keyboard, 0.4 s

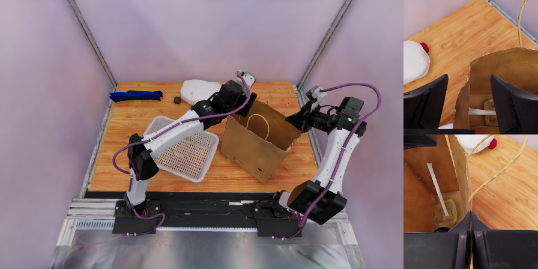R 335 649 456, -63 38 68, 76 8 65, 2. L 161 641 538, 59 35 73, 77 1 -63, 63. Camera 954, -1 86 51, 100 1 0

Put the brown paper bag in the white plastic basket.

R> x2 L> r1 x52
